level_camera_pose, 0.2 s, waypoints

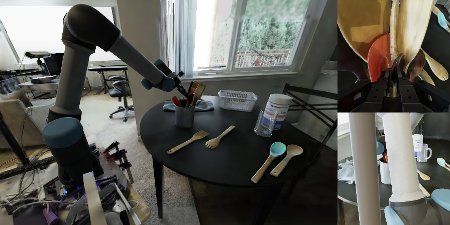R 122 313 841, 68 71 -16, 2 -23 -97, 8. Camera 509, -1 45 89, 100 3 0
R530578460568571484502477403008

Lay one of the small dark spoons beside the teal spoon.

R531578460568572484502477403000
